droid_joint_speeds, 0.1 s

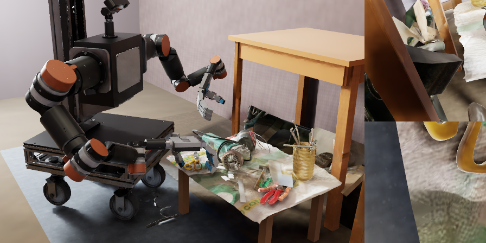R joints 140 -76 -13 76 -59 -45 -62, 434 -102 17, 3 -2 -100, -100 -4 -3, 82, tips -100 -50 144, -127 -151 145, -98 -165 142, -71 -184 139. L joints -94 -52 -124 93 -101 -128 -27, 399 485 125, 94 3 -33, 2 -100 -2, 145, tips -104 35 147, -157 205 127, -127 222 126, -95 235 127. Camera 991 -1738 854, -32 88 -34, 94 34 0

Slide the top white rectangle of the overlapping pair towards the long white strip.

[0.05, 0.05, 0.11, 0.27, 0.24, -0.01, -0.33, 0.40, 0.000, 0.000, 0.000, 0.000, 0.000, 0.000, -0.006, -0.009, 0.000, 0.000, 0.000, 0.000, 0.00, 0.00, 0.00, 0.00, 0.00, 0.00, 0.00, 0.00, 0.000, 0.000, 0.000, 0.000, 0.000, 0.000, 0.000, 0.000, 0.000, 0.000, 0.000, 0.000]
